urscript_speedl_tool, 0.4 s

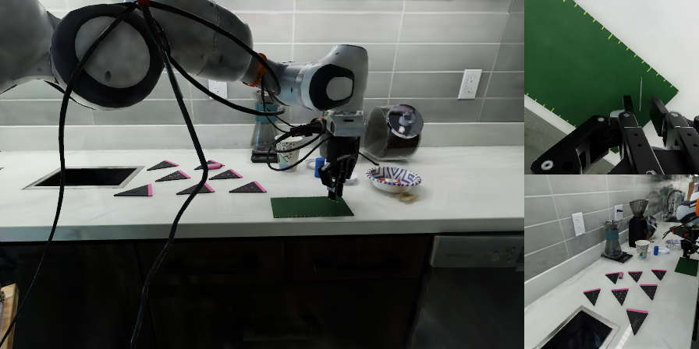R 191 321 660, 1 100 0, 75 0 67, 22. Camera 351, 0 38 93, 100 0 0

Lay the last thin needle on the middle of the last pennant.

speedl(in_tool([0.000, 0.004, 0.015, -0.01, 0.00, 0.00]), a=5)
rq_move(192)
